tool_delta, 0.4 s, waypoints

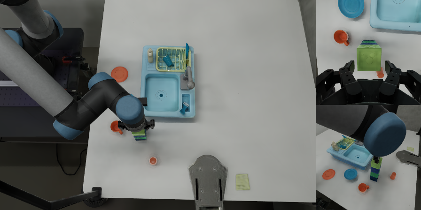R -82 863 162, -1 100 0, 100 1 4, 62. Camera 1095, 0 96 29, 100 0 0

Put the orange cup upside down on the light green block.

R437527437500500499500
